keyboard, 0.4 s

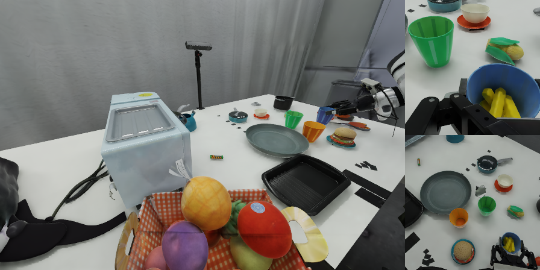R 638 277 694, -79 42 45, 49 -1 87, 72. Camera 361, -1 51 86, 100 2 0

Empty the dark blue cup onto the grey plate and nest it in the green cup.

> a33 r56 s13 i6 q3 l4 x40
